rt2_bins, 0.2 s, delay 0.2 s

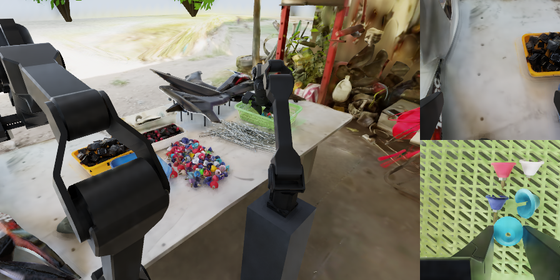R 373 -644 52, 13 -42 -90, -99 -12 -9, 18. L 353 224 281, 76 -1 -65, -1 -100 0, 86. Camera -249 292 518, 63 -60 -48, -69 -72 0

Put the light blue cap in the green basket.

0 128 128 127 128 128 128 164 128 128 128 128 128 128 0
